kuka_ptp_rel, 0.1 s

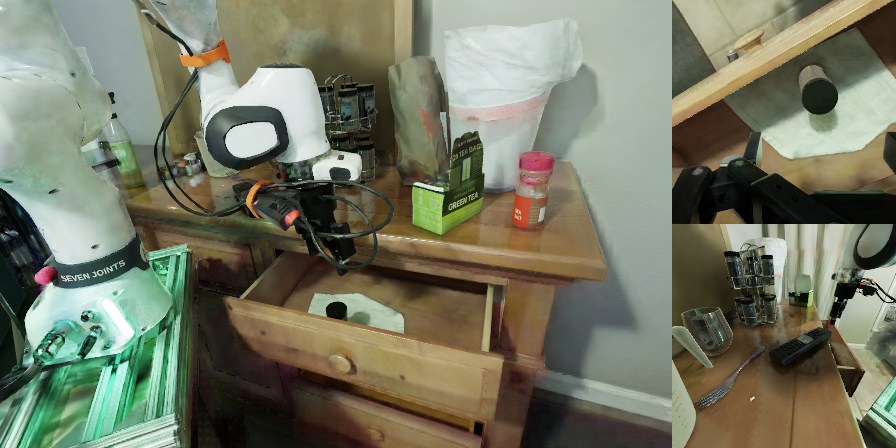R joints -12 4 5 -167 -9 176 -16, 354 -29 -30, 10 0 -100, -31 95 -3, 87. Camera 218 -583 345, 24 86 -46, 94 -32 -9

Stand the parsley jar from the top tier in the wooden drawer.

PTP_REL {A1 0.28, A2 0.03, A3 -0.35, A4 0.01, A5 -0.51, A6 0.10, A7 0.40}
GRIP(87.6)
